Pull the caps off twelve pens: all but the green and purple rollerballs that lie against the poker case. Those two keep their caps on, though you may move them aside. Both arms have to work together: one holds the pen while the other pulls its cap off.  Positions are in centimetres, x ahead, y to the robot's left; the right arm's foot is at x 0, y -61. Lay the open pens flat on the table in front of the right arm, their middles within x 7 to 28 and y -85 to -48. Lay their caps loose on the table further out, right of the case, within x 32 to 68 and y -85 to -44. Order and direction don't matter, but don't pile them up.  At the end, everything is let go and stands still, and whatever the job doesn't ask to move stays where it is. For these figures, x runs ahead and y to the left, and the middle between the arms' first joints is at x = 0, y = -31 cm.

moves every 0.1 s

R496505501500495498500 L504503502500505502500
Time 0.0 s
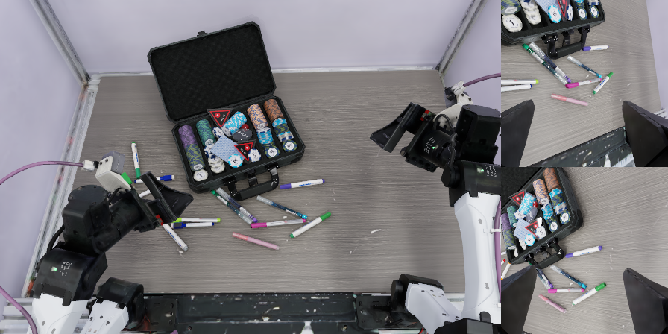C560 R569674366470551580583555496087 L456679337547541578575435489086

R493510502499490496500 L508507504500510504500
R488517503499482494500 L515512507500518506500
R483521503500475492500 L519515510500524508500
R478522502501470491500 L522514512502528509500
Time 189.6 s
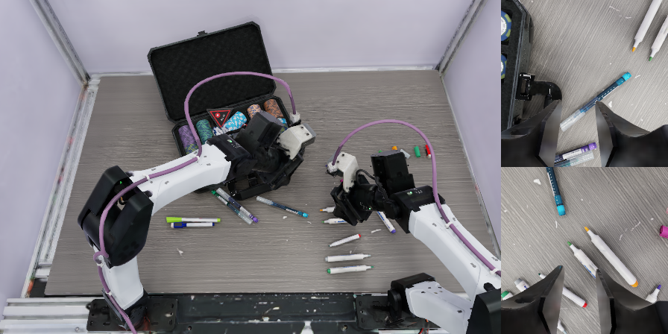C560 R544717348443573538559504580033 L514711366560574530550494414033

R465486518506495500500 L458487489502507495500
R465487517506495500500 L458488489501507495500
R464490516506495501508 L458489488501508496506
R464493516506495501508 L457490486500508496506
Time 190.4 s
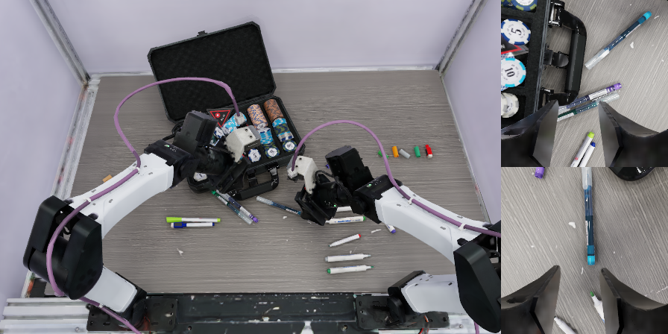C560 R525721349437573526543504590040 L486707363565571528546492412039

R485515515506501502500 L454500476496509498500
R490519511506502501500 L457500475496509498500
R495519509505503501500 L463500475496509498500
R495510509505503501500 L477501476496509498500
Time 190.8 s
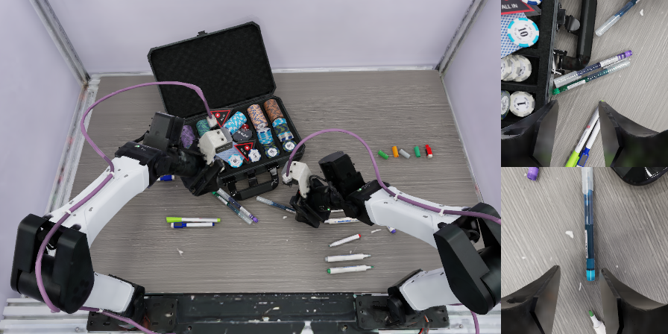C560 R523728350437573526541503591040 L473707362565571526545492411039

R495506510505503501500 L483502477496509498500
R495505510505503501500 L485502478496508498500
R497508507504503501500 L483502479496506498500
R498509506503503500500 L484500480496505498500
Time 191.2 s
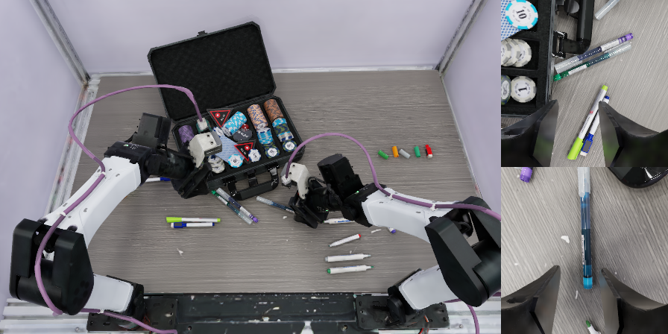C560 R523731351436572527541503591040 L467707360566572523542491410039

R498506506503503500500 L489499480496506497500
R497504507504503500500 L491500481496506497500
R498504506504503500500 L492499482497505497500
R498505505503503500500 L492499483497504497500
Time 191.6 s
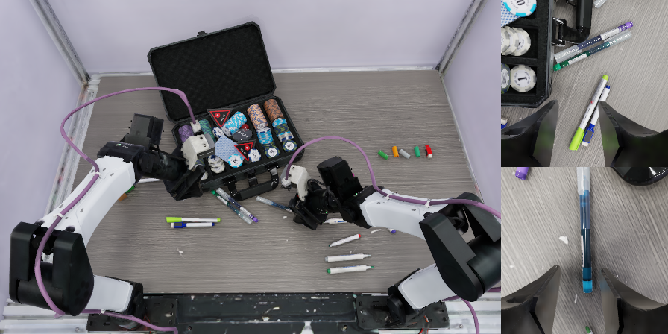C560 R523733351435571528541502591040 L464708359566572521540490409039

R498505505503503500500 L492498483497504497500
R498504506503503500500 L494498483497504497500
R498502505503503500500 L497499484496504496500
R498500505503503500500 L500498485497504496500
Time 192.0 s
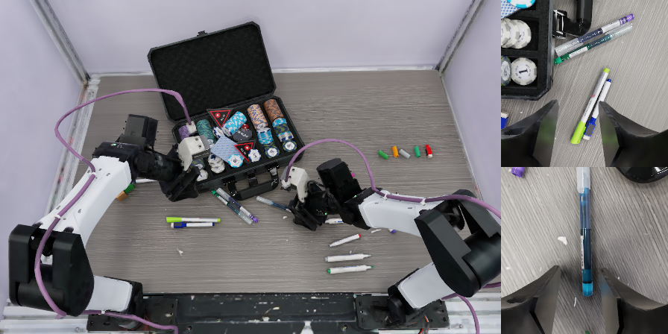C560 R522735351435571528541502591040 L461708358566572521539491408039

R498499505503503500500 L501498485497503496500
R499499505502503499500 L502498486497503496500
R499499504502503499500 L501498486497502496500
R499499503501503499500 L501499488497502497500
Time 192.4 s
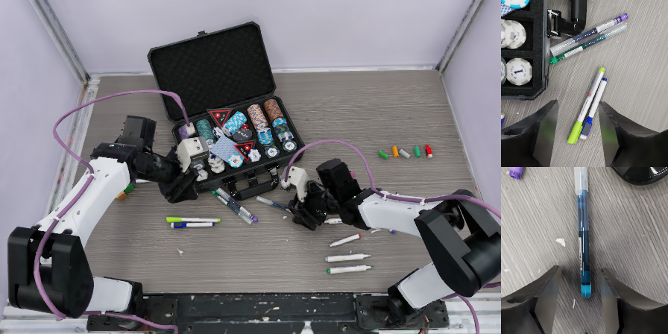C560 R522735352436571529542501591040 L461707356568571519538489408039

R499499503 L501500491498501498500
R500499502 L501500495
R500499502 L501501498
hold
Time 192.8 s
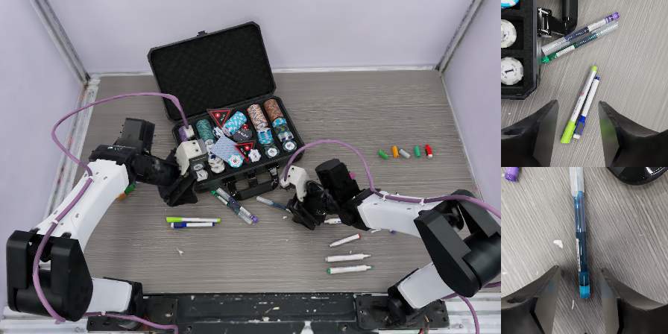C560 R522735352437571531544500590040 L461707354569570517536487408039

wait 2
R499502500
R499505501
R500505500501499500460
R500503500500499500460
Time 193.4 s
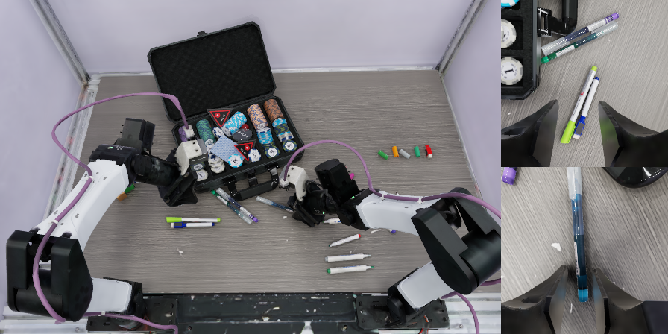C560 R522735353436571531544500590018 L461707354569570517536487408039

R501503498500499500473
R502503498500500500492
R502503498500499500492
R502503498500499500492
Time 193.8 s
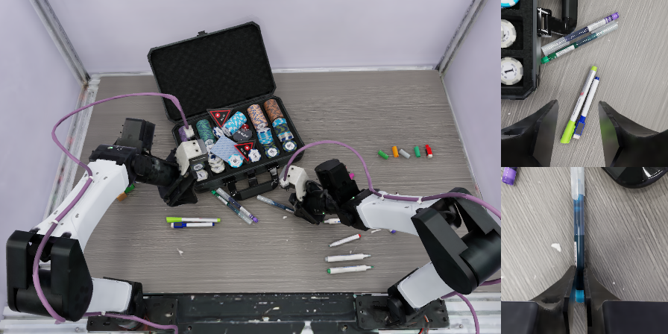C560 R522735353436570532544500590009 L461707354569570517536487408039

R508493495
R514483491
R513468492501498499492
R508455494502496499492
R503454496502495498492
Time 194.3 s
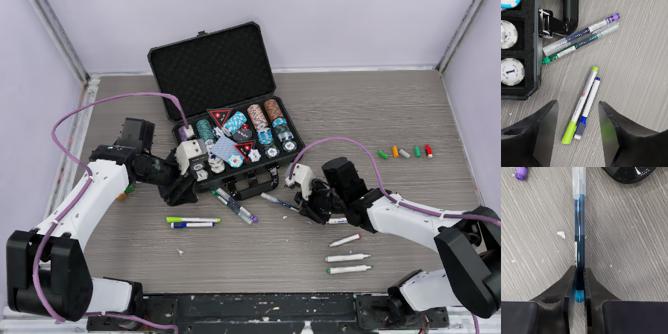C560 R524727351436570533544498590009 L462707354569570518536487408039

R496461499507490496492
R494472498511485493492
R493483497515481492492
R491486499518480492492
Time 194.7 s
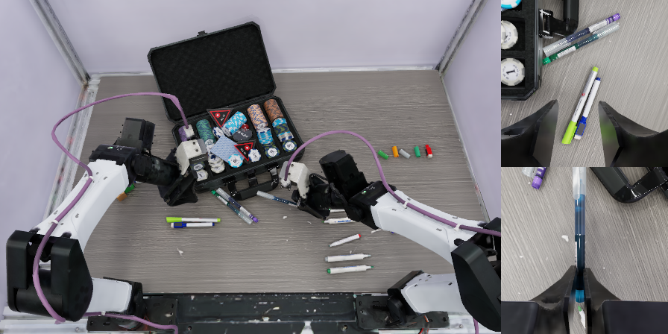C560 R522721350436570531532488594009 L462707354569570518536487408039

R490483505522480494492 L509502500499504500507
R489481507524479495492 L519503500498508500507
R488481508524480497492 L533504501497513500509
R489482509523482498492 L543503503497517499505
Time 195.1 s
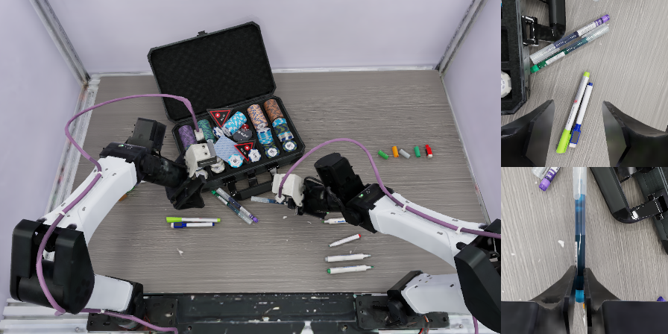C560 R519719351433568531514471595008 L467710353570571509529484406048

R491485507519486499492 L538498507499515498500
R493487505516488499492 L539497507500515498500
R493489504515489500492 L540497506499516497500
R495489503512491500492 L535496505500514497500
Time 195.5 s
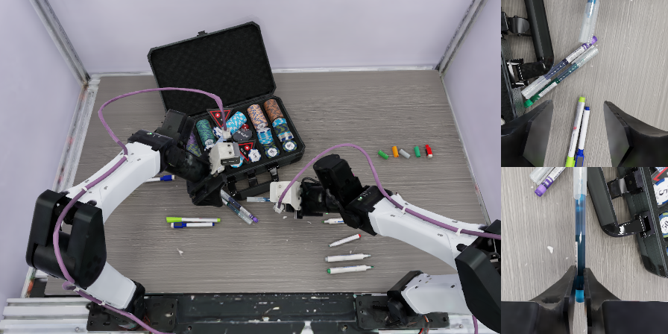C560 R517717352431565532503459591008 L479711354570572497515481403049

R496490502509493501492 L534499501499513497500
R497490502506495501492 L529500498499511497500
R497491501505497502492 L529499499499511497500
R497492500504497502492 L527501499499509496500
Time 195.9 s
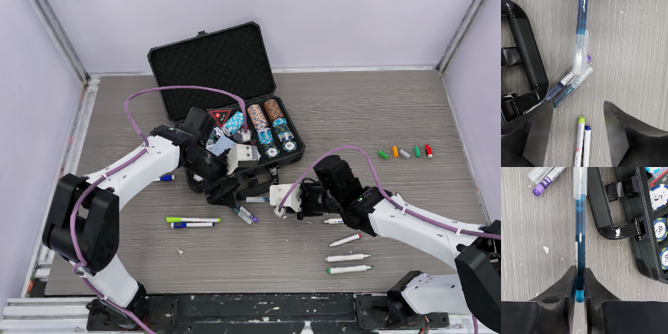C560 R517717353431565532500456590008 L486713354569572490507480402049

R498492500503497502492 L522502500500506496500
R498493500503498501492 L518502500500504496500
R498495499 L516501501501503496500
R499498499 L514502500500502496500
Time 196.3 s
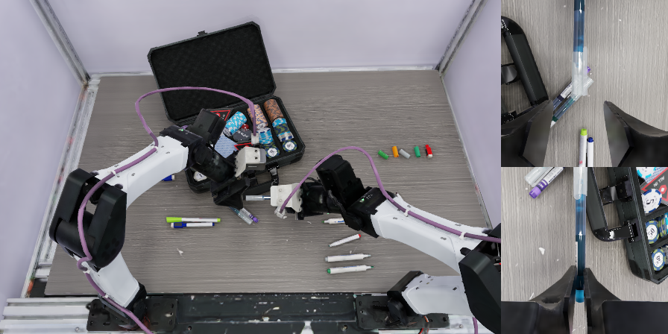C560 R517715353430563533500453588008 L490715354569572488503481402049

L513503499499501497500
L512505498498501498500
L511508496497501498500
L509508496497501499500
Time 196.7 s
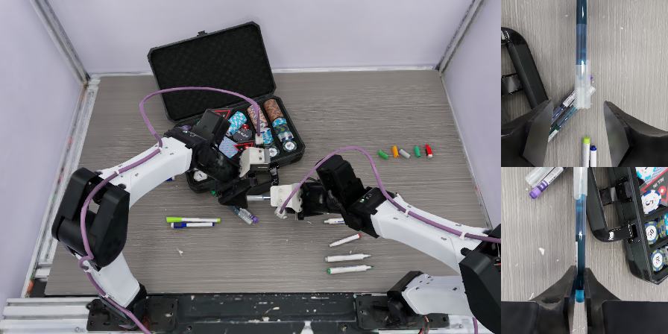C560 R517715353429562533499453588008 L493716354570571489502482402049

L507506496497501499500
L505504497497501499500
L504503497
L503503498
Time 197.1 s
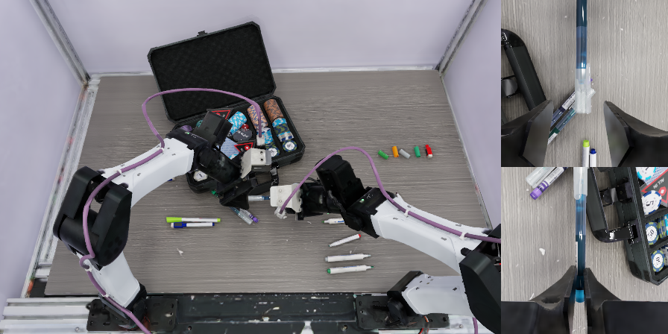C560 R517715353429562533499453588009 L493716354570571488502482402049

L504502498
L504502498
L504499498
L503497499
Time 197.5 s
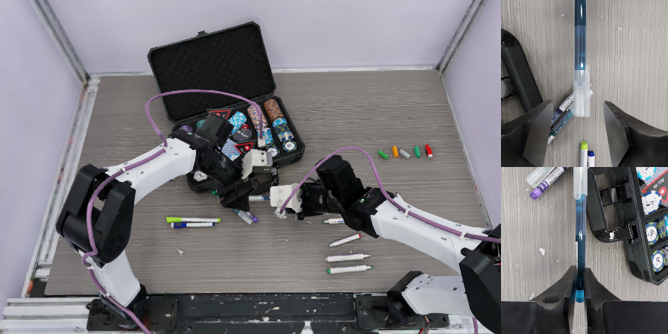C560 R517715353429562533499453588009 L494718353570571486502480402049

L502496500
L501497501
L501497501
L501497502
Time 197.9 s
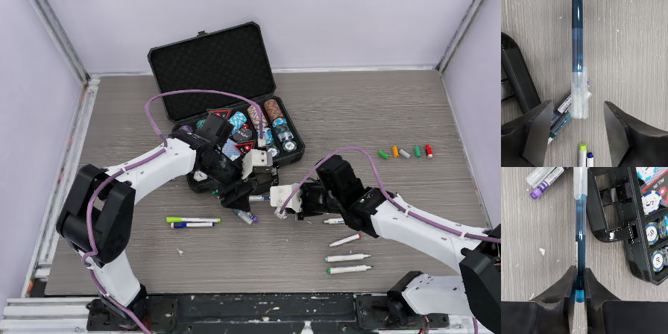C560 R517715353429562533499453588009 L494717353570570486501479402049

L500498502
L500498502
L500498502
L500498501
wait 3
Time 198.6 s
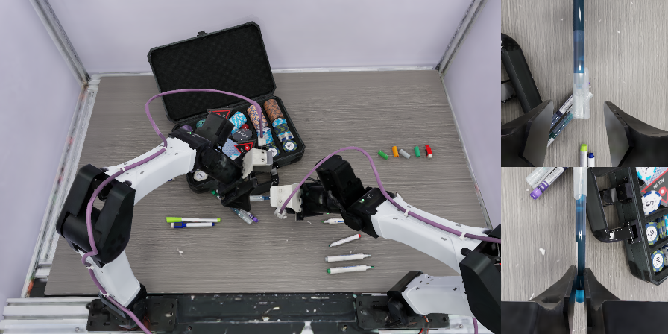C560 R517715353429562533499453588009 L494717353570570486501479402049

L501500500500499500489
L503500500500499500489
L504500500500499500477
L504500500501500500485
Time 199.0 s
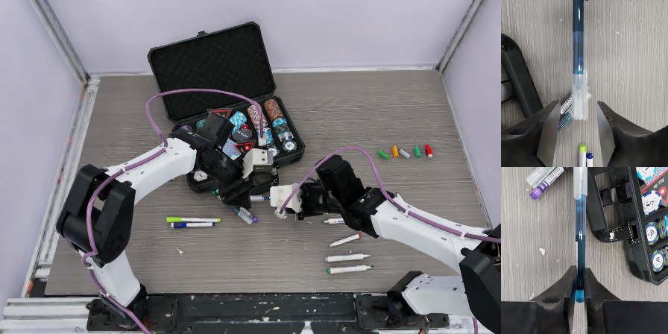C560 R517715353429562533499453588009 L495717353570570486501479402030

L504500501501500500465
L503500501501500500475
L502500502501500500485
L502500502501500500487
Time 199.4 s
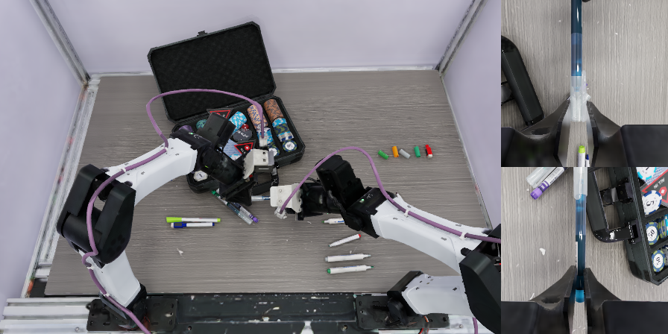C560 R517715353429563533499453588009 L495717353570570486501479402014

L502500502501500500487
L502500502501500500487
R503502501499501499492 L499502502501499501490
R507505501499502497492 L495504501500498503490
R510508501498504496492 L490506501500498505490
R514510502498505494492 L485508501499497506490
R517513502498506493492 L476510500499497507490
R520515502497507492492 L468511499498496509490
R522516502497508491492 L460513498498496510490
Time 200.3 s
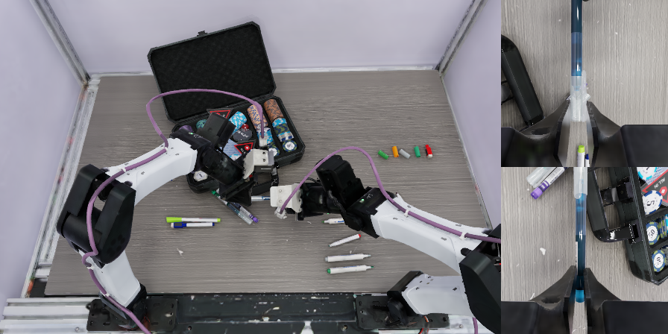C560 R517715353429563533499453588009 L495717353570570486501478402014

R524518501496508490492 L451514497498496511490
R525520500496508489492 L447516496498496512490
R528522499495509488492 L442517495497495514490
R545524498494512487492 L449507496497493515490
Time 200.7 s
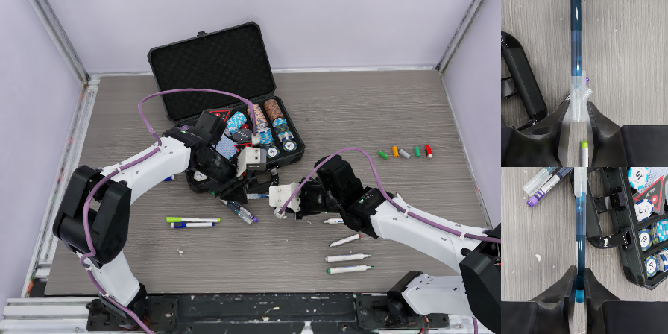C560 R516714353428561534500451587009 L491716354572568486501479402014

R563527497492515487492 L456496498497492516490
R556523497493513489492 L470492496498494512490
R546513496495511494492 L497489502501495506490
R539509495495511497492 L514492510502493502490
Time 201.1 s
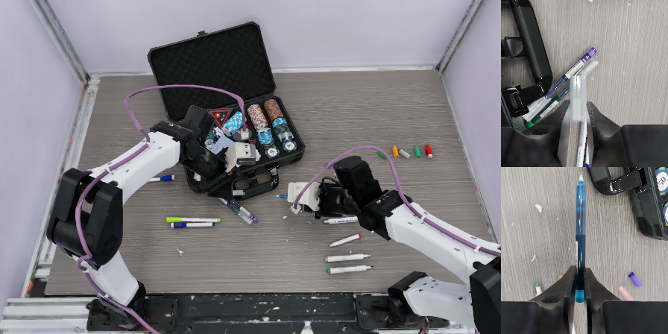C560 R531718353439569539509456590009 L484715356566574490510478403014

R545511493493514498492 L525495518502490501490
R537510494494512499492 L522498519503491500490
R532510492493511500492 L523502525503489500490
R530511490492511501492 L524505527503487500490
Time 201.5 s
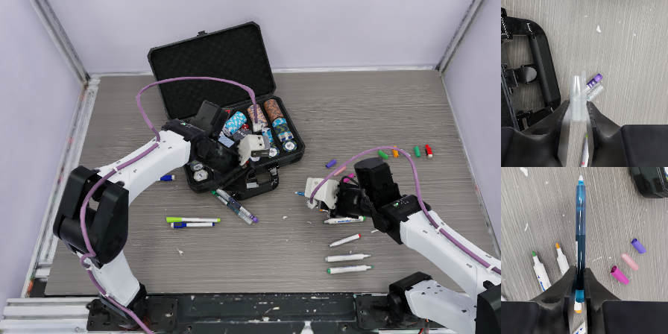C560 R542718353444570545520459589009 L493713360569573496515480403014

R534512489490514502492 L531504532504486499490
R529510491492512502492 L526503527504488499490
R527510490491513503492 L526502529505487499490
R527512488491513503492 L527502532505486499490
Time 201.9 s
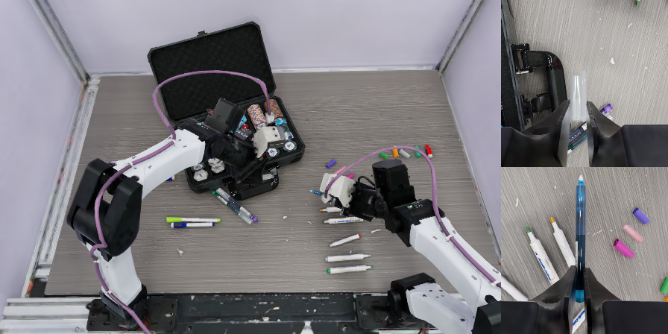C560 R551719352449571549532463587009 L503713366570571504523482405014

R532512488490516504492 L532501536506486498490
R526511489492513503492 L525502530506488499490
R526510489492513504492 L524502530506487499490
R527511488491513505492 L525501532506486499490
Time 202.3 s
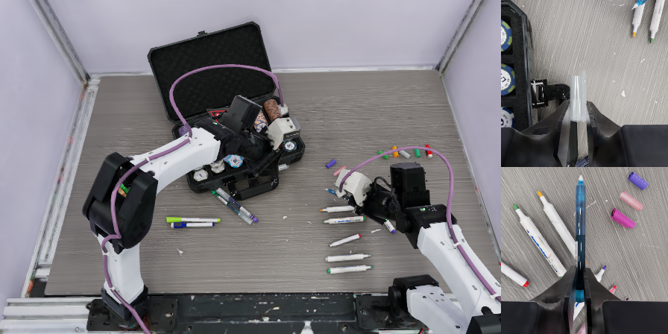C560 R560719351454571553545467583009 L512713373571569512531484406014

R529511488491515506492 L529499535507486498490
R532511488491516506492 L533500536508486498490
R530511487492515507492 L532501536508485498490
R529511487492514507492 L530500536508485499490
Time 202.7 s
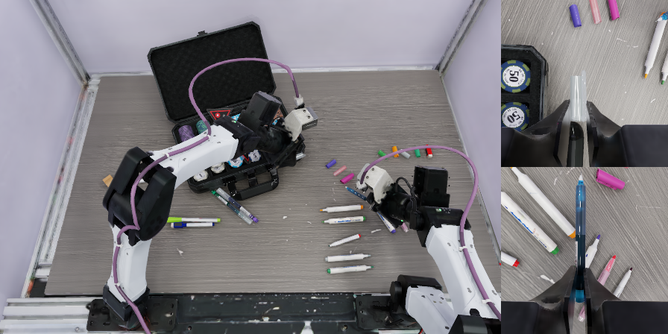C560 R571720350461572558561474574009 L524713380572566522539488409014

R530510487493514507492 L531499538508485498490
R528510487493513508492 L531498539508484498490
R526509488494512508492 L529498538508484498490
R527508490494512508492 L529499538508484499490
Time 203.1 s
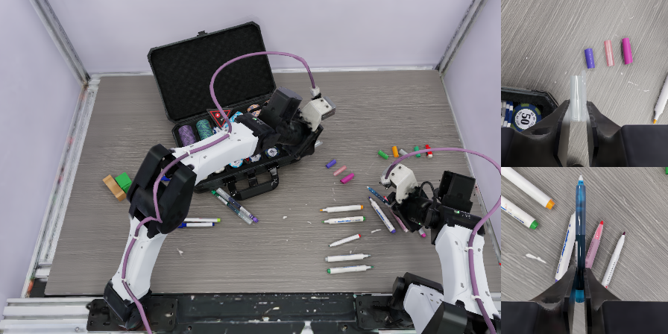C560 R582721348468572561575481563009 L535713389571563532548491413014

R527507491495512508492 L530500537508484499490
R527504493496512507492 L528500536508485499490
R529500495499513507492 L526508535507485500490
R530497497500513507492 L524515534507485501490
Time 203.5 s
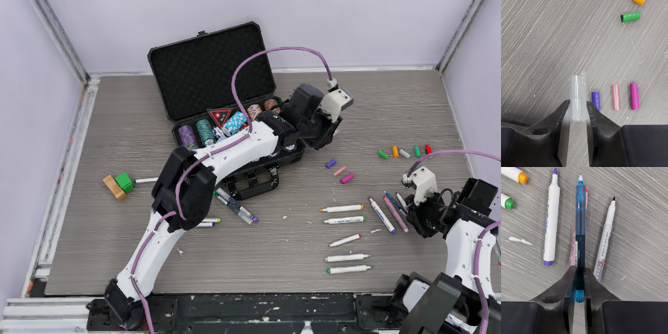C560 R590725345472574561585489552009 L546712396570559542555495416014

R529496498501513507492 L520518532506485501490
R530500498500513507492 L513531526504487502490
R529503498500512507492 L506537521503488503490
R526503499501511506492 L501534518503490502490
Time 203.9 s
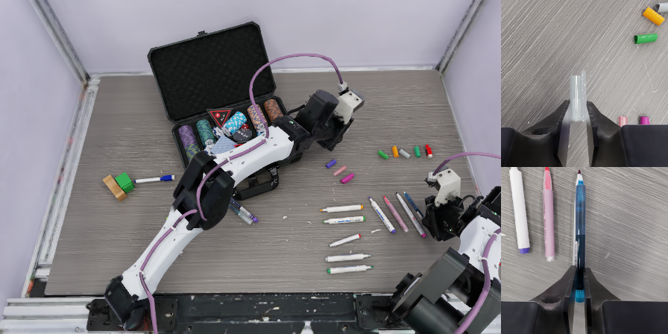C560 R601726342478573564593497535009 L554722402566558549561497421014

R521507501502508504492 L499528517504491501490
R516510504503505502492 L498518515504493500490
R513512504503504502492 L499512514505494499490
R510514503503503502492 L499511513505495499490
